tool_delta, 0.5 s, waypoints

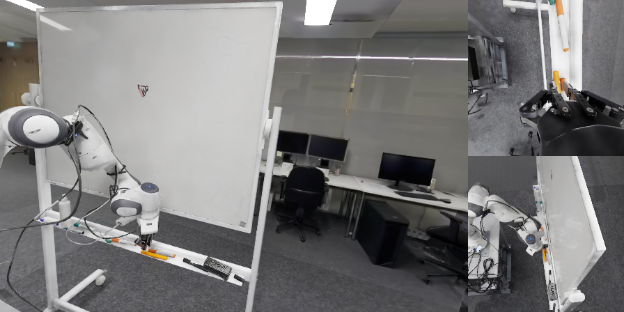R -342 652 879, -12 96 25, 35 -20 92, 24. Camera 702, 2 20 98, 99 -11 0

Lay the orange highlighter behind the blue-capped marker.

R512502531500500499499
